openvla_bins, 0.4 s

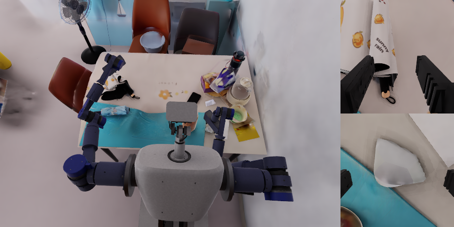R 293 101 1346, 6 41 91, 55 75 -37, 82. L -382 -318 1358, -8 0 100, 77 -63 7, 36. Camera 1286, 0 -48 -88

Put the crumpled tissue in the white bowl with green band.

128 130 132 128 128 128 255 128 128 128 128 128 128 111
